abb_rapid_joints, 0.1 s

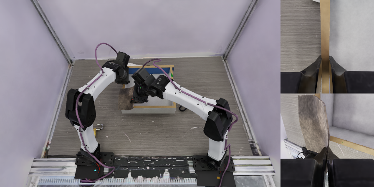R joints 53 108 100 -45 -2 57, 260 106 189, 32 51 -79, 5 -85 -53, 2. L joints -21 107 89 -43 -12 -18, 420 174 127, 52 1 -85, 2 -100 0, 13. Camera -167 8 939, 53 7 -85, 4 -100 -5
T_ROB_R: MoveAbsJ [53.2,108.3,100.3,-44.9,-2.2,56.7], vmax, fine, tool0;
T_ROB_R: g_MoveTo 2.4;
T_ROB_L: MoveAbsJ [-20.6,106.8,89.4,-43.1,-11.5,-18.5], vmax, fine, tool0;
T_ROB_L: g_MoveTo 13.0;

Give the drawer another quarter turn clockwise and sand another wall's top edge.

T_ROB_R: MoveAbsJ [53.0,108.4,101.3,-48.9,-2.0,57.0], vmax, fine, tool0;
T_ROB_R: g_MoveTo 0.0;
T_ROB_L: g_MoveTo 0.0;
